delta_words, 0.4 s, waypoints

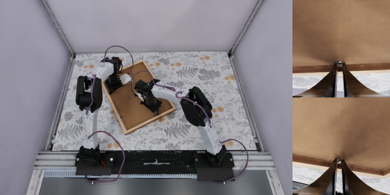R 35 936 423, 0 100 1, 68 -1 73, 8. L -241 938 568, -4 100 -2, 43 0 -90, 7. Camera 959, -2 87 49, 100 2 0

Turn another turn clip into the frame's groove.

R right 6 down 6 near 2 tipnear 1 cw 27 close 8 L right 5 down 1 away 1 tipaway 1 cw 1 tipright 1 close 7
